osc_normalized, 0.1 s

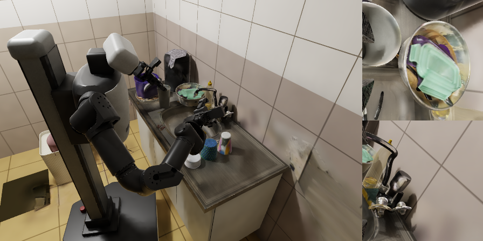R 524 67 266, 56 77 -31, 31 -54 -78, 92. L 296 502 176, 62 30 -72, 36 -93 -7, 47. Camera 228 -883 936, 11 79 -60, 99 -13 0

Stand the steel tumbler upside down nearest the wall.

[0.000, 0.000, 0.000, 0.000, 0.000, 0.000, -1.00, 0.015, 0.011, -0.033, -0.004, 0.004, -0.002, 0.29]
